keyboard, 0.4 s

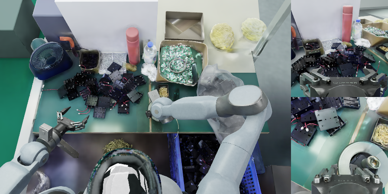R 24 1201 478, -14 94 30, 91 1 41, 31. L -318 1064 434, 38 47 80, 90 0 -44, 102. Camera 1236, -1 90 43, 100 1 0

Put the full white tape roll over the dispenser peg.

R> w1 z11
